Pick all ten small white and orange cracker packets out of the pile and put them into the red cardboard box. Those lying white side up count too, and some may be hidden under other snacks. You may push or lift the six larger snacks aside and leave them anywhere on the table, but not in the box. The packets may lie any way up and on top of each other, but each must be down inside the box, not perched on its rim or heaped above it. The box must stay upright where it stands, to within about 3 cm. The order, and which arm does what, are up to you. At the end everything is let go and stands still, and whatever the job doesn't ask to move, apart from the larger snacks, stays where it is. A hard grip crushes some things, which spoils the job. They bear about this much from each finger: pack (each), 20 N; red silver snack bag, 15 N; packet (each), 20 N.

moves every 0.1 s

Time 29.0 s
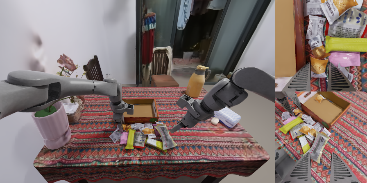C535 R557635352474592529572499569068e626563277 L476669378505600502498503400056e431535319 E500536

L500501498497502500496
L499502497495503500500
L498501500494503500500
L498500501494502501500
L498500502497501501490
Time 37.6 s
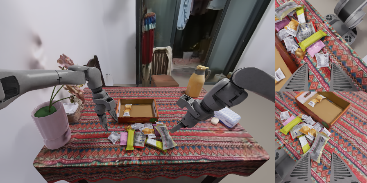C535 R557635352474592529572499569068e626563277 L463646363521596484440499420072e409528308 E500536

L501498501
L500499502
L500499502
L500499502
L500499502
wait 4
L498510499500498500500
L497520497500496500500
L494537493499494500500
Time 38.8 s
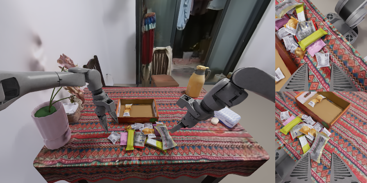C535 R557635352474592529572499569068e626563277 L463650363521597485441501419072e409529309 E500536

L493549491499493500500e503515502
L494543492499495501500e507512504
L500527498
L503519500
L501520497
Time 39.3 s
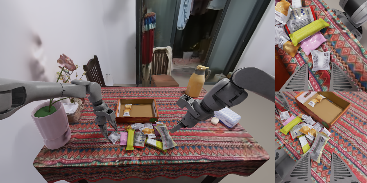C535 R557635352474592529572499569068e626563277 L461666362521597486446500416072e412535310 E500536

L501512497
L501506497
L501502498
L501502498
L501502499
L501502499
hold
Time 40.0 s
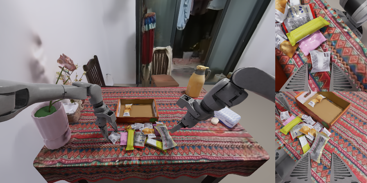C535 R557635352474592529572499569068e626563277 L461669361521597486446500416072e413536310 E500536

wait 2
L500501499500500500492
L500502499500500500492
L500502499500500500489
L499502500500499500494
hold
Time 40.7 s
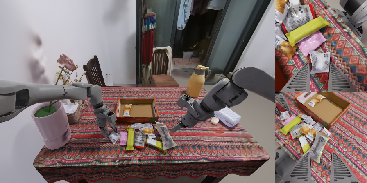C535 R557635352474592529572499569068e626563277 L462669361522597486446500416061e412536310 E500536

hold
hold
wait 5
L500492500
L500483500
L505467507500495500500
